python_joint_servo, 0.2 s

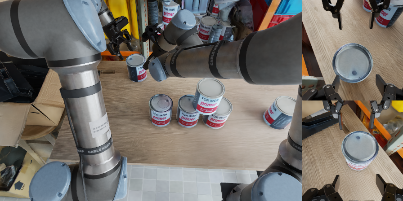R joints -50 -112 -107 -23 101 -19, 572 74 136, 24 44 -86, 88 -47 0, 76. L joints -78 -121 -78 -91 67 134, 634 189 136, -23 -44 -87, -88 47 0, 76. Camera -109 4 754, 60 6 -80, 6 -100 -3
right.servo_j([-0.867, -1.950, -1.860, -0.406, 1.758, -0.336])
right.gripper.move(0.076)
left.servo_j([-1.366, -2.118, -1.362, -1.583, 1.176, 2.335])
left.gripper.move(0.076)

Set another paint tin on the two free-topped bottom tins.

right.servo_j([-0.883, -1.976, -1.820, -0.437, 1.783, -0.381])
left.servo_j([-1.355, -2.127, -1.354, -1.579, 1.164, 2.308])
